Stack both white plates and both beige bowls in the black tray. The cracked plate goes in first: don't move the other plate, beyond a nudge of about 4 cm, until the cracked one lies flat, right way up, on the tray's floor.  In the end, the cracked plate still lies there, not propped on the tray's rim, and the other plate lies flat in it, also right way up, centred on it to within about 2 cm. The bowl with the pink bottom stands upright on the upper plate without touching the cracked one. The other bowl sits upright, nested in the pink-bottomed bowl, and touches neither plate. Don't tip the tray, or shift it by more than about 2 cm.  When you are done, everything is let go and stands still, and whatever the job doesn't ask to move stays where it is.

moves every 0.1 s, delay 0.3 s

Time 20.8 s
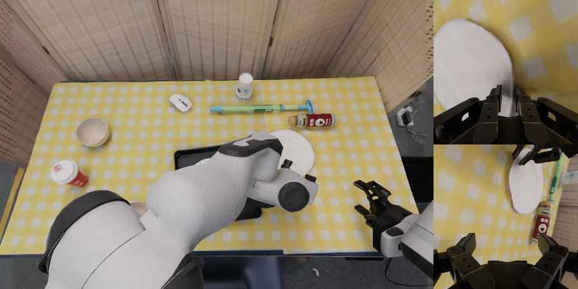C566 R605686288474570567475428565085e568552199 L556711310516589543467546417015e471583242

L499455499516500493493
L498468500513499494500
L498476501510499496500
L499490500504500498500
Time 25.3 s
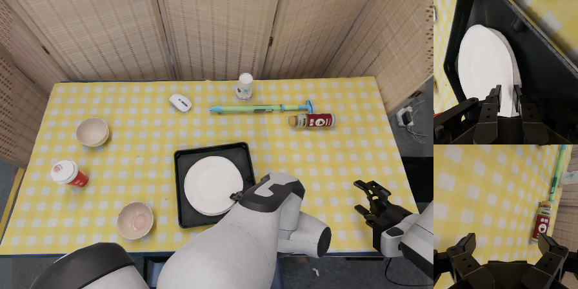C566 R605686288474570567475428565085e568552199 L514706287447573543557568454018e476572223

L492475489497493497500
L472484492495488495500
L448493494493483492500
L441494494492481488500
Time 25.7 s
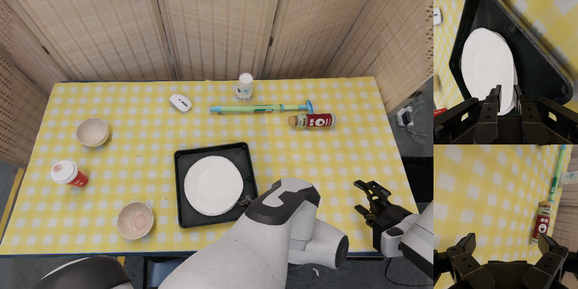C566 R605686288474570567475428565085e568552199 L519698282447574542559567455018e473568219

L437493492493480487506
L438494491494480487506
L440494491495479486507
L440494493496479485500
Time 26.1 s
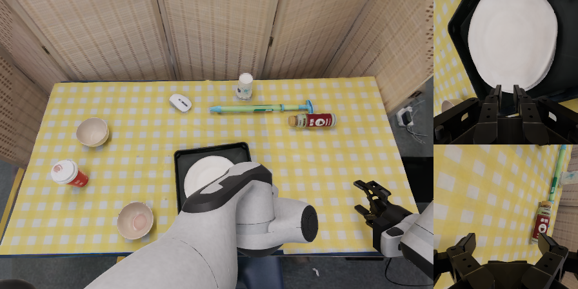C566 R605686288474570567475428565085e568552199 L498694279450584521577555468019e459559214

L439493494497480486505
L441494493498481486500
L451497494500483488505
L456500495501485489500
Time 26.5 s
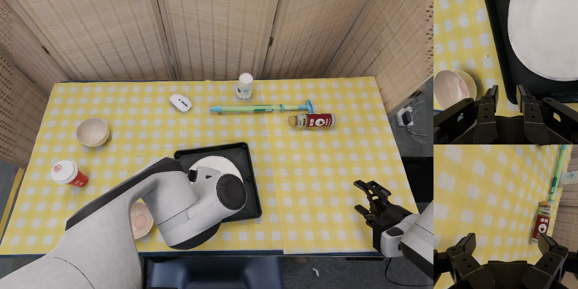C566 R605686288474570567475428565085e568552199 L472691276464593503593536494027e442552204

L474506496500491493500
L486509498500496496500
L498506500
L500502501
